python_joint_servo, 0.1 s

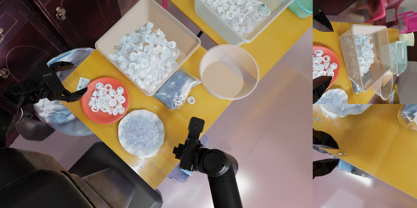R joints -35 -30 65 -86 -103 64 -57, 305 -119 39, 0 0 -100, 45 -90 0, 23. L joints 55 8 27 -135 9 22 -30, 256 338 194, 78 -21 -59, -27 -96 -1, 94. Camera 238 -30 1071, 13 12 -98, 67 -74 0
right.servo_j([-0.614, -0.531, 1.130, -1.500, -1.799, 1.118, -0.997])
right.gripper.move(0.023)
left.servo_j([0.954, 0.142, 0.475, -2.349, 0.155, 0.384, -0.522])
left.gripper.move(0.094)

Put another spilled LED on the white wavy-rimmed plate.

right.servo_j([-0.628, -0.499, 1.160, -1.436, -1.717, 1.122, -0.912])
